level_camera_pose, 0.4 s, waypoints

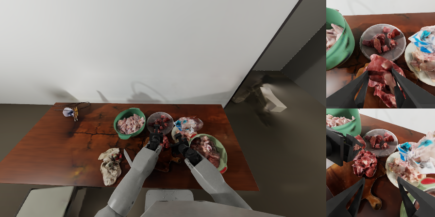R 93 759 293, -32 67 67, 90 -1 44, 81. L -54 788 373, 2 70 71, 100 2 -4, 50. Base. Camera 922, 0 77 63, 100 1 0
R523690323468567567590499544081 L487697343502570571600502496050 B500500500

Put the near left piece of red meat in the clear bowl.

R499694309477585547593505537065 L486698372503573569600502494043
